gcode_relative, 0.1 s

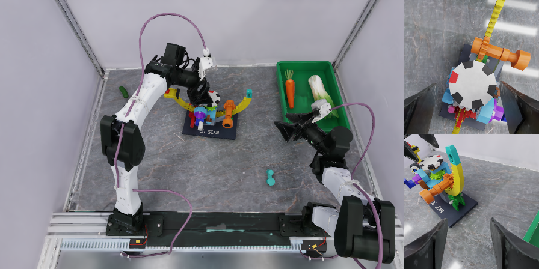R 318 -219 200, 78 63 3, 63 -76 -17, 53. L 435 37 207, 16 -83 -53, -98 -20 2, 80. Camera -149 24 948, 48 4 -88, 1 -100 -4

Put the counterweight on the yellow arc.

T1 G91 G1 X0.8 Y4.4 Z-5.2 A-0.1 B3.6 C-0.4 S53.2
T2 G91 G1 X2.6 Y9.9 Z4.7 A-1.1 B-0.1 C1.4 S81.2
